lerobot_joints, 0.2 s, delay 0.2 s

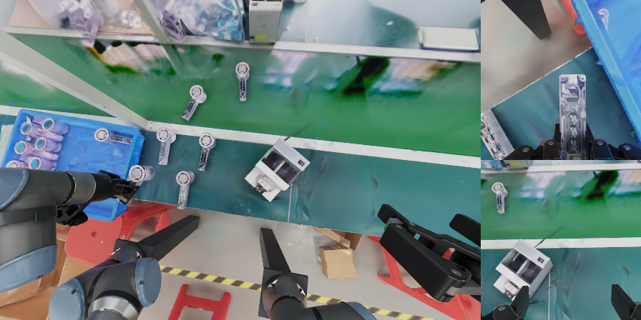R joints -71 -54 -112 -77 82 16, 379 -352 418, 47 1 -88, 1 -100 0, 88. L joints -69 -66 -139 -65 90 -130, 313 275 121, 0 0 -100, 49 87 0, 26. Camera 387 -126 654, 13 8 -99, 15 -99 -7
{"right_j1.pos": -71.2, "right_j2.pos": -54.0, "right_j3.pos": -111.7, "right_j4.pos": -77.0, "right_j5.pos": 81.9, "right_j6.pos": 15.8, "right_grip.pos": 100, "left_j1.pos": -68.9, "left_j2.pos": -66.5, "left_j3.pos": -139.0, "left_j4.pos": -64.6, "left_j5.pos": 89.7, "left_j6.pos": -129.8, "left_grip.pos": 30}

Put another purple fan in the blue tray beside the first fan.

{"right_j1.pos": -71.2, "right_j2.pos": -54.0, "right_j3.pos": -111.7, "right_j4.pos": -77.0, "right_j5.pos": 81.9, "right_j6.pos": 15.8, "right_grip.pos": 100, "left_j1.pos": -68.1, "left_j2.pos": -67.8, "left_j3.pos": -138.1, "left_j4.pos": -64.0, "left_j5.pos": 89.7, "left_j6.pos": -125.3, "left_grip.pos": 0}
